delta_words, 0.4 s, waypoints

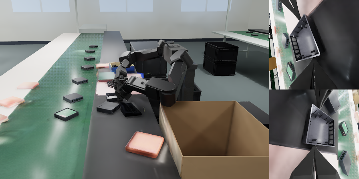R -136 630 1656, -21 68 -70, -78 -55 -30, 0. L -111 629 1522, -45 75 48, 78 59 -19, 0. Camera 650, 0 34 94, 100 0 0

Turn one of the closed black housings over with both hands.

R right 10 away 10 tipnear 1 ccw 1 tipright 1 L right 4 up 4 near 6 tipaway 1 cw 1 tipleft 1
